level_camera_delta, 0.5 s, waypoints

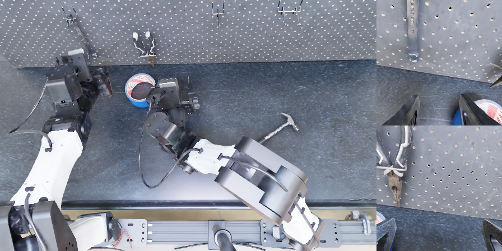R -82 777 333, -1 20 98, 99 -12 3, 84. L -281 748 355, 4 59 81, 97 -20 10, 41. Camera 872, -5 96 26, 100 6 0

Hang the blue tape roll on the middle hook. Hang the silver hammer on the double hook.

R624493450441524533501 L553525468424471491501
